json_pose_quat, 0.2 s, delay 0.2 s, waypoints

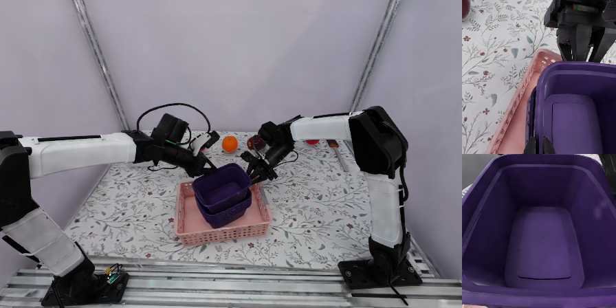R 253 -53 125, -41 75 -51, 88 47 -1, 9. L 275 55 173, 22 -74 -64, -88 -43 19, 5. Camera -225 11 638, 78 -3 -63, -5 -100 -2
{"right": {"position": [0.253, -0.053, 0.125], "rotation": [0.424, -0.450, -0.745, -0.250], "gripper": 0.009}, "left": {"position": [0.275, 0.055, 0.173], "rotation": [0.295, 0.788, -0.446, 0.306], "gripper": 0.005}}

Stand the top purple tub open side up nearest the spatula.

{"right": {"position": [0.255, -0.053, 0.122], "rotation": [0.416, -0.456, -0.748, -0.245]}, "left": {"position": [0.259, 0.072, 0.215], "rotation": [0.275, 0.794, -0.474, 0.264], "gripper": 0.000}}
